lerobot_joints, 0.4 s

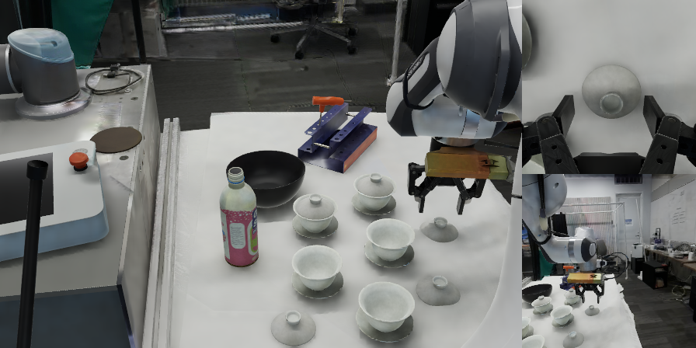R joints -7 31 0 -103 -1 136 -3, 654 -75 50, 2 0 -100, -6 -100 -1, 66. Camera -253 203 732, 83 6 -55, 5 -100 -4
{"j1.pos": -7.1, "j2.pos": 31.0, "j3.pos": 0.3, "j4.pos": -103.4, "j5.pos": -1.0, "j6.pos": 136.2, "j7.pos": -2.8, "grip.pos": 78}

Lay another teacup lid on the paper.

{"j1.pos": -4.5, "j2.pos": 28.2, "j3.pos": 2.1, "j4.pos": -99.4, "j5.pos": -2.1, "j6.pos": 130.5, "j7.pos": -0.8, "grip.pos": 100}
